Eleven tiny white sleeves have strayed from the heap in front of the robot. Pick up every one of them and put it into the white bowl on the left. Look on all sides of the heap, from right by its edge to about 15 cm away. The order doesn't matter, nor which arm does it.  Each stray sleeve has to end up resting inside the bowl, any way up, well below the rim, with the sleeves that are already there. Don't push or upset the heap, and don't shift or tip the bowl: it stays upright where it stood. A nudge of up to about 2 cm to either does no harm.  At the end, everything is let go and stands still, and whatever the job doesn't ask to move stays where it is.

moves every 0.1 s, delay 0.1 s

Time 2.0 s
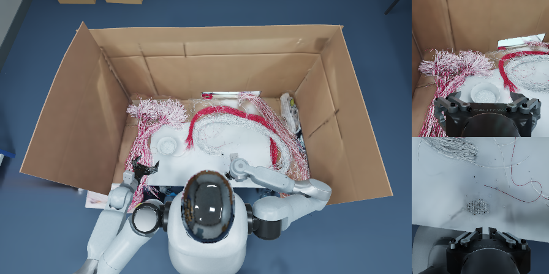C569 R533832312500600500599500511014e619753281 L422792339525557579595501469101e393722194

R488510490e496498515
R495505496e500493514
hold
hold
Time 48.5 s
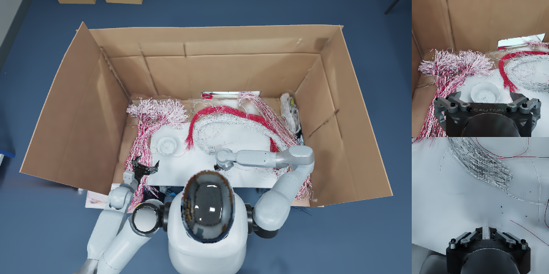C569 R520844330500600500595500531014e605738316 L422792339525557579595501469101e393722194

hold
hold
R501503500
R501507500
R501508499
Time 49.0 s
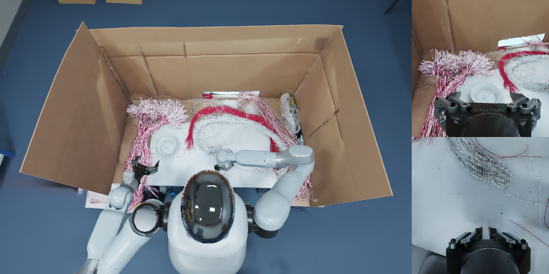C569 R521845330500600500595500531014e604738317 L422792339525557579595501469101e393722194

R500508498e497496505
R500506499e496494507
R502503501
R501502500500500500495
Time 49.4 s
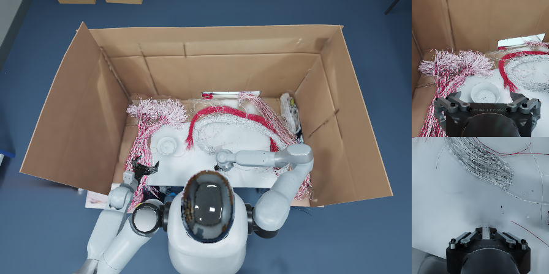C569 R521847330500600500595500531014e604737318 L422792339525557579595501469101e393722194

R500502500500500500495
R500502500500500500495
R500501500500500500495e498496504
R500501499500500500495e498496504
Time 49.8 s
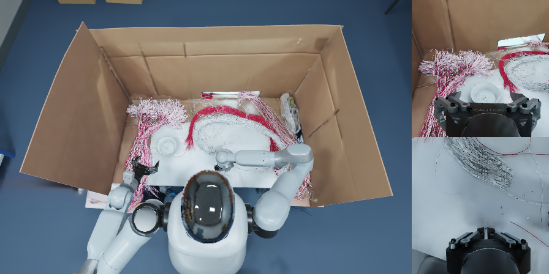C569 R521848330500600500595500531004e603737318 L422792339525557579595501469101e393722194

hold
hold
R498494500
R496489501500500500508
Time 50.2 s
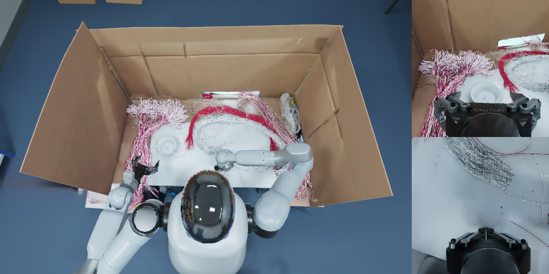C569 R521848330501600499595499531003e603736319 L422792339525557579595501469101e393722194

R483480509502499502500
R472474515504498504500
R456473522508495507500
R447475526510494509500
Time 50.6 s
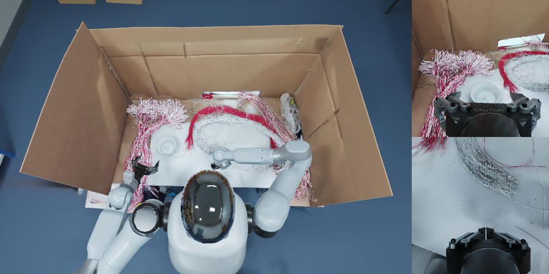C569 R510839335496600505594502535004e599735323 L422792339525557579595501469101e393722194

R439478527510494510500
R438482530510494510500
R437486531510494510500
R438489531511494510500
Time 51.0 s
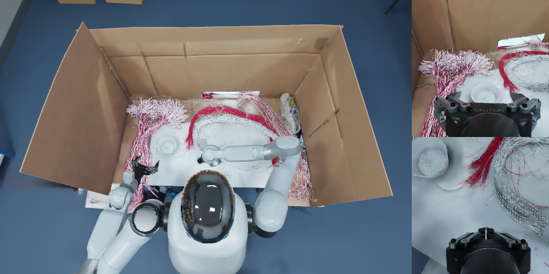C569 R484831346480596519589510544004e588737328 L422792339525557579595501469101e393722194

R438493530511494510500e469519506
R438497529510494510500e468522503
R438502528509495510500
R439504530509495509500
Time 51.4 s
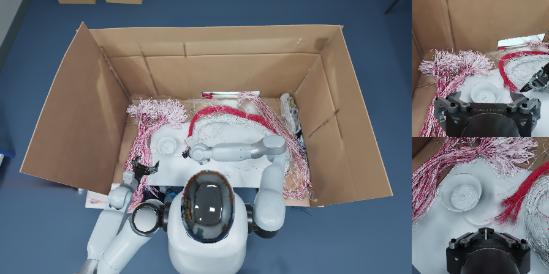C569 R457829358463588531582516555004e574744330 L422792339525557579595501469101e393722194

R443509529509495509500
R447514528509495508500e465524494
R461521521505498504500e466525491
R470524515
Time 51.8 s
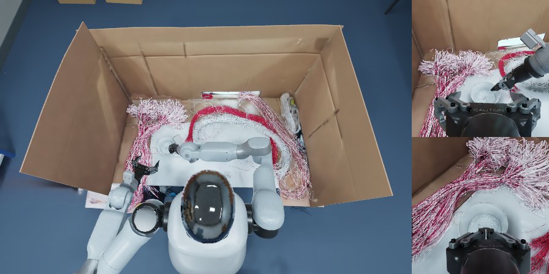C569 R435834368451579537576518562004e560750330 L422792339525557579595501469101e393722194

R482518512
R492515508
R498510503e495507495
R499503500e498506496
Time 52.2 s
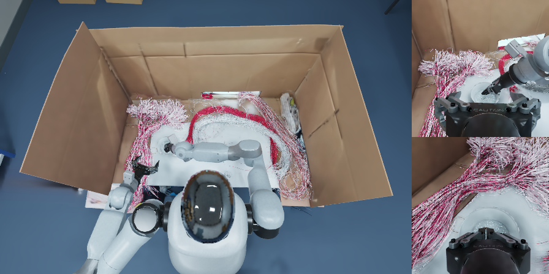C569 R430840371452579538577518561004e553754329 L422792339525557579595501469101e393722194

hold
hold
hold
R500499500500499500514
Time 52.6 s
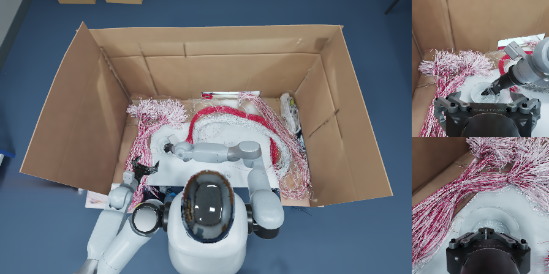C569 R430840371451579538577518561004e553755328 L422792339525557579595501469101e393722194

R500499500500499500511
R504492500500500500507
R507487498
R521480494499500499500
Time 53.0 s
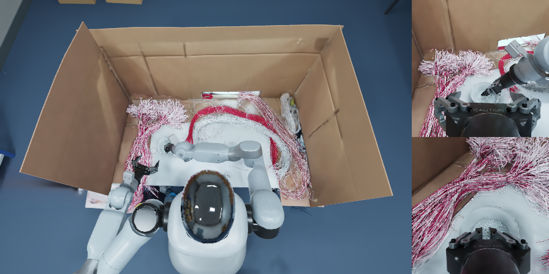C569 R431837371452579537577518561014e557754328 L422792339525557579595501469101e393722194

R535476490498501498500
R550478487495503495500e543494495
R557482481492504493500e544493493
R561488480491505493500
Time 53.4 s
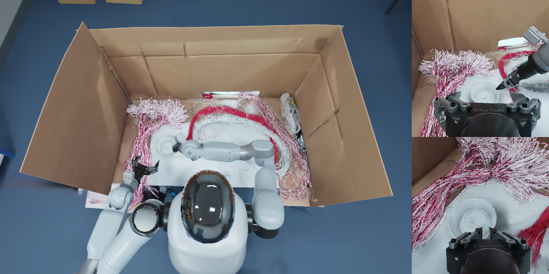C569 R452831366460586533581516556014e571751327 L422792339525557579595501469101e393722194

R562491481491504493500
R563494482491504493500
R564497483492505492500
R564501482492505492500e537476492
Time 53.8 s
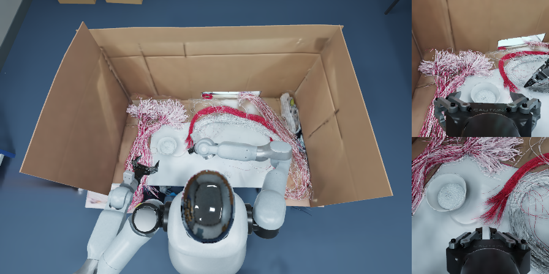C569 R480830358474594523587513547014e588745324 L422792339525557579595501469101e393722194

R564502482491505492500e536473492
R567505483492505491500
R566508482492505491500
R564512481491505492500
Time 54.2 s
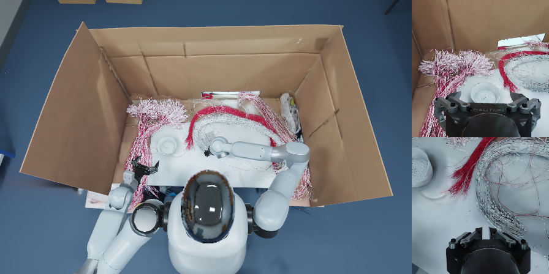C569 R508832351487598512592507539014e602737319 L422792339525557579595501469101e393722194

R563513483491505492500e526478486
R558515485492505492500e520478490
R552515488493504493500
R540517490495503496500
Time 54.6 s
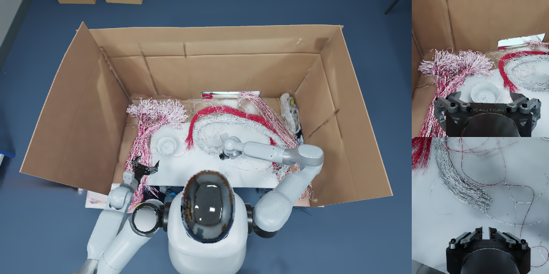C569 R531838345499600501595501533014e612730313 L422792339525557579595501469101e393722194

R531517493498502498500
R518516493e505489499
R510514495e499487506
R505505501
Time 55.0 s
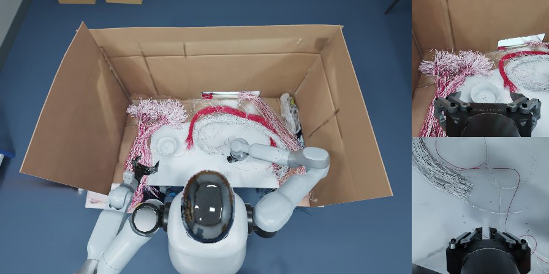C569 R540844342500600499595500531014e615728311 L422792339525557579595501469101e393722194

R502501501
hold
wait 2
R499504500
R500507501
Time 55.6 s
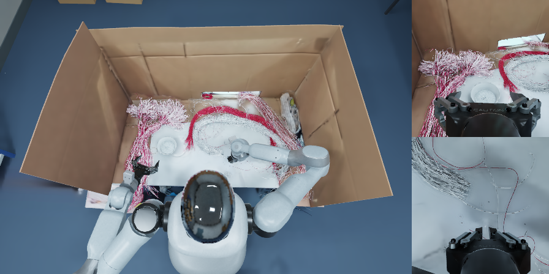C569 R540844343500600500595500531014e614727312 L422792339525557579595501469101e393722194

R501508500
R501508499e494489511
R500506498e493485513
R503503501
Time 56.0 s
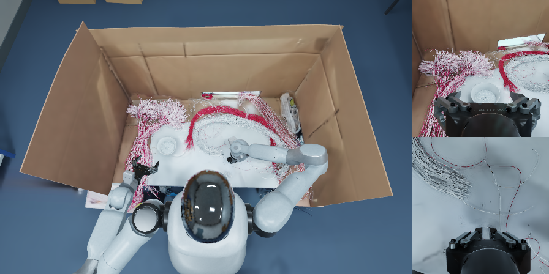C569 R540847343500600499595500531014e613725314 L422792339525557579595501469101e393722194

R502502501500500500495
R500502500500500500495
R501502500500500500495e495491508
R501501500500500500495e496491508
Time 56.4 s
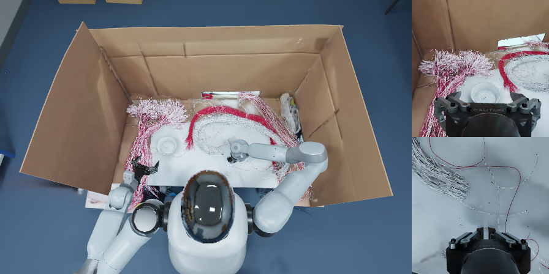C569 R540848343500600500595500531008e612723316 L422792339525557579595501469101e393722194

R502501499500499499495
hold
hold
hold
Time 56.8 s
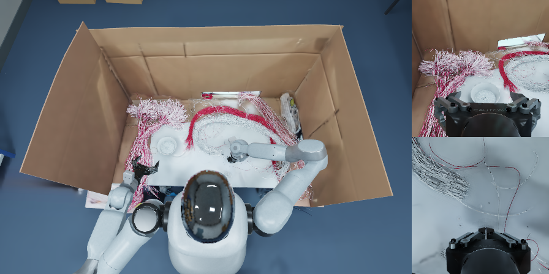C569 R540848343500600500595500531004e611721317 L422792339525557579595501469101e393722194

R497495500
R495489500500500500508
R481480503502499502500
R470475506504498503500e491485512
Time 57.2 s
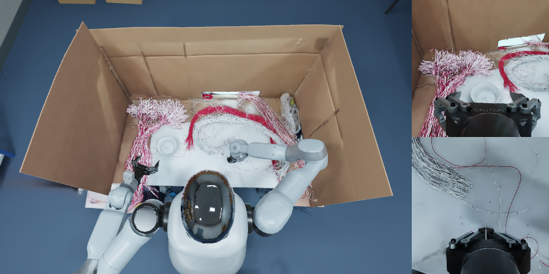C569 R538845343500600500595500531004e610720319 L422792339525557579595501469101e393722194

R452473508506496506500e485488517
R444474510508494508500
R436478512509494509500
R433481514510494509500
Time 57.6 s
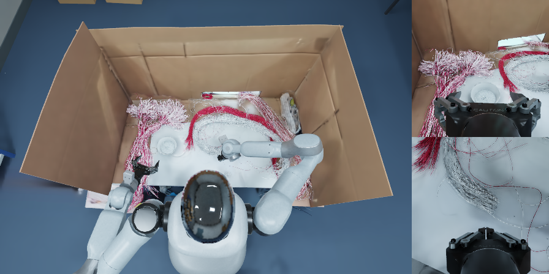C569 R516835347490599510593506538004e603719324 L422792339525557579595501469101e393722194

R432485514510494509500
R433488514509494509500e472522514
R433490516508495509500e470527511
R433493517508496509500
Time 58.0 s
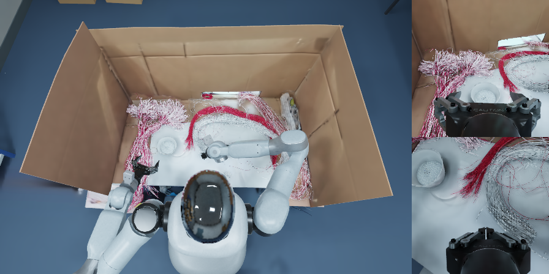C569 R488829352475594522588512547004e591725331 L422792339525557579595501469101e393722194

R432495517509495509500
R433498517509495508500
R434502517509495508500e463534501
R434504517509495509500e464540496
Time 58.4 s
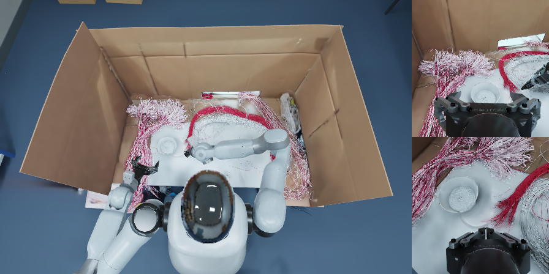C569 R459828360461586532581515556004e575735334 L422792339525557579595501469101e393722194

R439512513507496508500
R442515514507497507500
R457521512504499504500e465529491
R470525509e471529487
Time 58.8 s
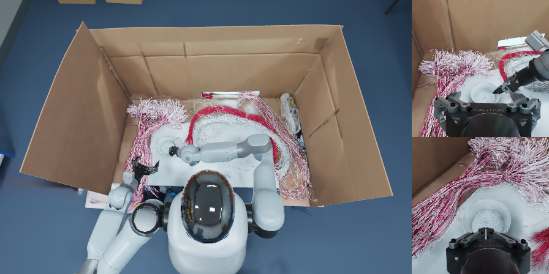C569 R435833364451579538576518563004e561746332 L422792339525557579595501469101e393722194

R483521506
R491514504
R498508503
R499503501e499506496
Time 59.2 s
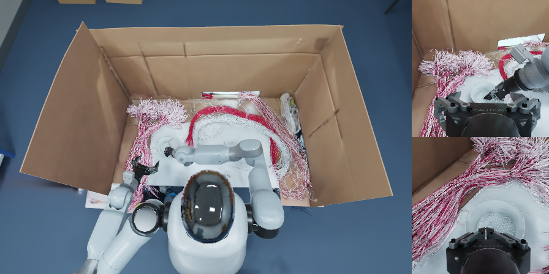C569 R431840365451579538577518561004e554753329 L422792339525557579595501469101e393722194

Re500505497
hold
hold
hold
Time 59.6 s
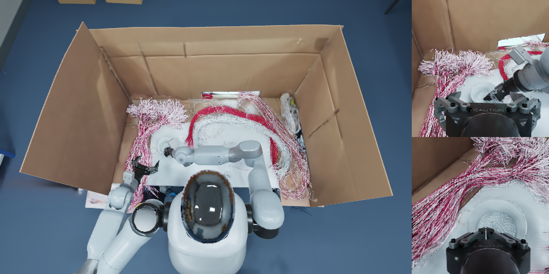C569 R430840365451579537577518562004e554754328 L422792339525557579595501469101e393722194

R501499501500500500514
R500499501500500500510
R503492500500500500507
R507485498
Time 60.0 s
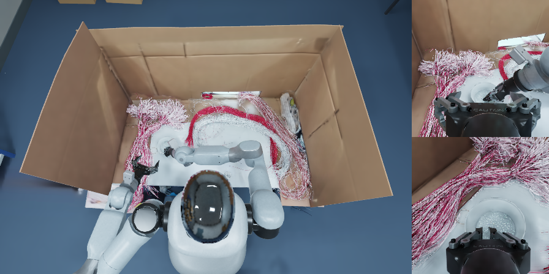C569 R431839365452579537577518561014e556754328 L422792339525557579595501469101e393722194

R521479494498500498500e524502496
R534476489497501497500e534501494
R548479484493504495500
R558483479490505492500
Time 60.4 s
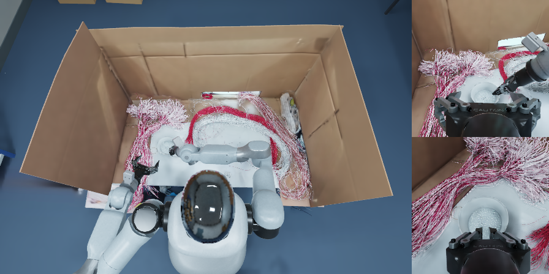C569 R446832361458584534580517557014e567752327 L422792339525557579595501469101e393722194

R561486482491505492500
R562492481491505492500
R564498480490505491500
R564499482490506491500
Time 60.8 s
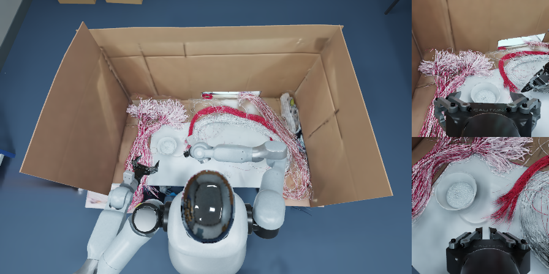C569 R474830354473593523587513548014e583748325 L422792339525557579595501469101e393722194

R564503483490506491500
R564506483491505491500
R564510483491505490500e530478492
R564513481490506490500e527476493
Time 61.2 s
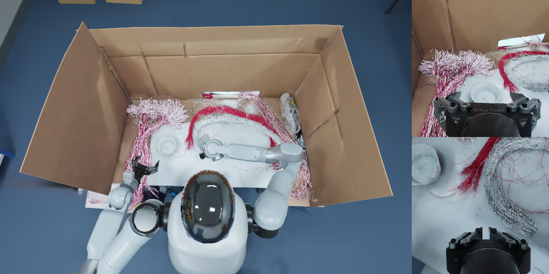C569 R501833347488599511592507538014e597742320 L422792339525557579595501469101e393722194

R558515486491505491500
R551517487492504492500
R539518490495503495500
R530519492498502497500e511488495
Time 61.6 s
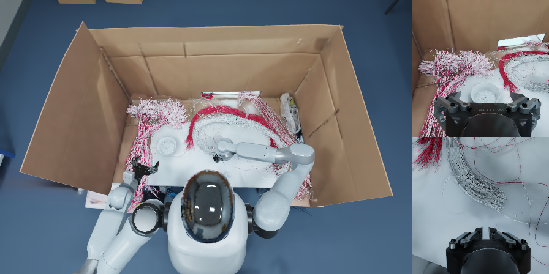C569 R522839342499600501595501532014e605736317 L422792339525557579595501469101e393722194

R518517493e505488501
R511513498
R505507500
R502503498
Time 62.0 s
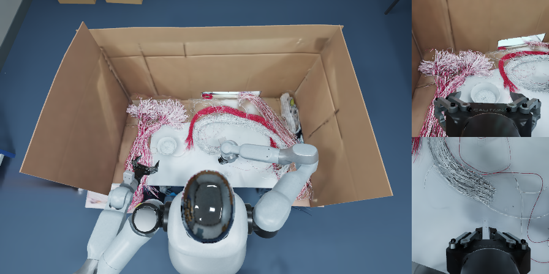C569 R527844341500600500595500531014e607734316 L422792339525557579595501469101e393722194

hold
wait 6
R500503500
R500507499
R500508499
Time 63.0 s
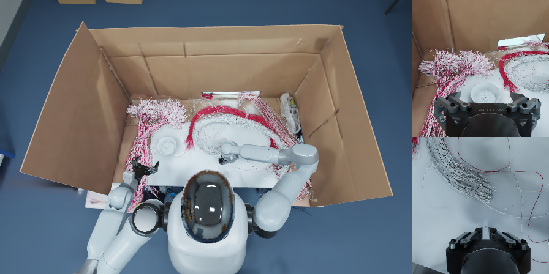C569 R527845340500600500595500531014e607733317 L422792339525557579595501469101e393722194

R499507499e495491509
R500505500e494487511
R502502503
R501502503500500500495
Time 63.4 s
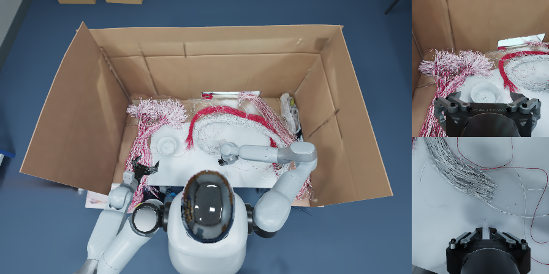C569 R527848339500600500595500531014e605732319 L422792339525557579595501469101e393722194

R500502502500500500495
R500501501500500500495e496492507
R500501500500500500495e496492507
R501501500500500499495
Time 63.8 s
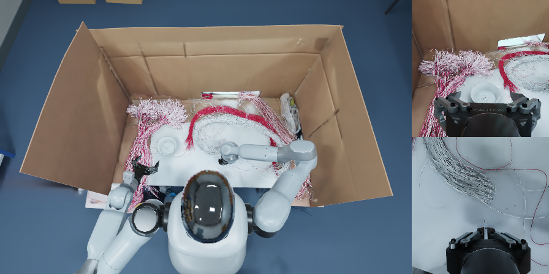C569 R527848340500600500595500531004e605730320 L422792339525557579595501469101e393722194

hold
hold
R497494501
R495488502500500500508
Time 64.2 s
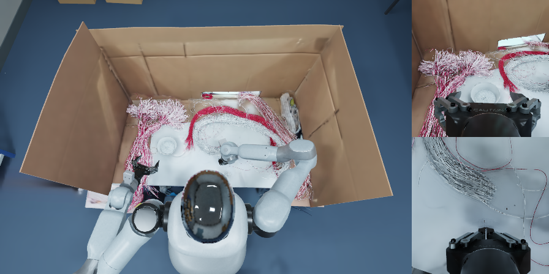C569 R527848339501600499595500531004e604729321 L422792339525557579595501469101e393722194

R482479509503498502500
R471474513505497504500
R454472518508495507500e485489516
R444473522510494509500e480492518
